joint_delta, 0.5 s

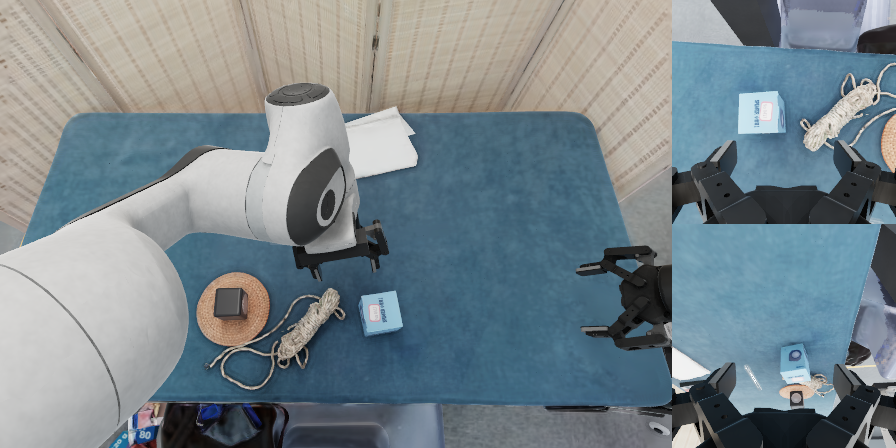R joints -16 -11 -20 -141 29 110 1, 368 -389 242, 7 57 -82, -99 11 0, 85. L joints -11 4 -15 -126 -18 116 111, 409 -15 220, -32 -18 -93, -16 98 -14, 85. Camera 220 -9 858, 39 2 -92, 4 -100 -1

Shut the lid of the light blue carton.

done
